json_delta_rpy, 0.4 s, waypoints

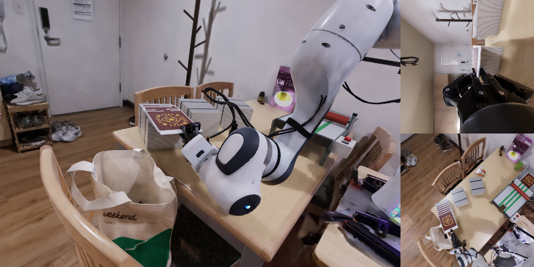R 594 373 143, 93 -35 0, -1 0 -100, 19. Camera 152 821 439, 58 -70 -42, -71 -68 15

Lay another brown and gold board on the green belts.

{"arm": {"position": {"x": 2.0, "y": 1.0, "z": -3.2}, "rotation": {"roll": -0.1, "pitch": -0.1, "yaw": 0.1}, "grip": 0.00}}
